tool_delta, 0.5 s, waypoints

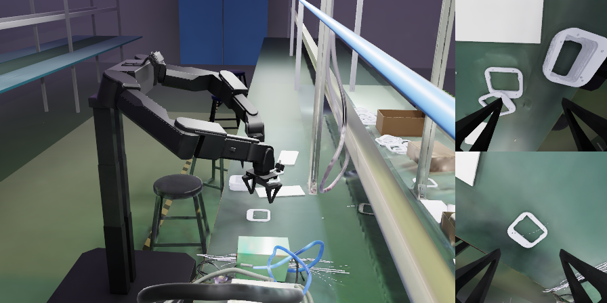R 122 724 1519, 0 100 0, 63 0 -77, 99. L 115 737 1853, 1 100 -2, -99 1 -16, 99. Camera 809, 0 34 94, 100 0 0

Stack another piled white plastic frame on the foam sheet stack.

R499499502501500500501 L416403525499504456501
